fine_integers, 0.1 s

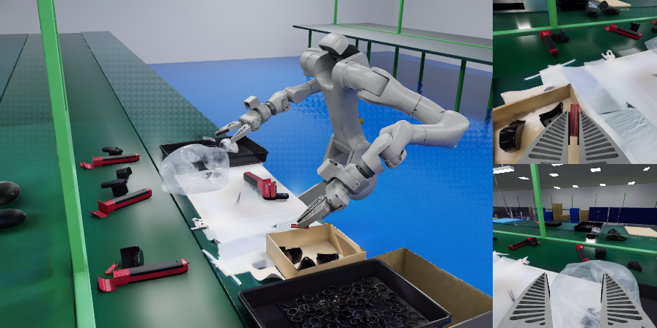R 355 -246 187, 90 31 -31, 33 -94 0, 96. L 340 447 110, 62 -31 -72, -40 -92 5, 14. Camera 982 1678 803, -33 -88 -34, -94 35 0
35509,-24607,18715,-23610,-3998,-17106,9589,34047,44708,11029,26912,-5327,10725,1423

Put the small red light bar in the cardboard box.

35524,-24602,18727,-23600,-3978,-17110,9804,32014,46758,8555,27267,-5092,10562,934
